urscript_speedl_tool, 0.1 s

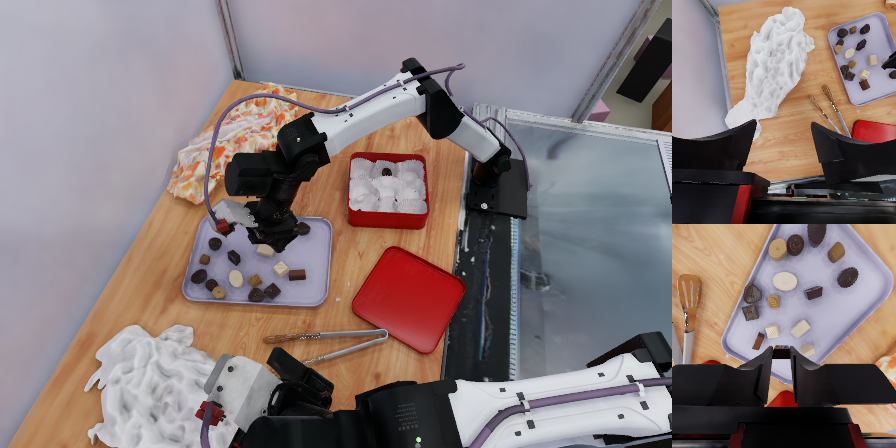R -133 731 441, -39 88 -26, -52 2 85, 27. L -92 585 85, -70 64 30, 39 0 92, 86. Camera 817, -1 83 55, 100 1 0

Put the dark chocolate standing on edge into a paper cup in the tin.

speedl(in_tool([-0.220, 0.101, -0.152, -0.27, -0.02, 0.52]), a=5) # right
rq_move(196) # right
speedl(in_tool([0.000, 0.000, 0.000, 0.00, 0.00, 0.00]), a=5) # left
rq_move(0) # left
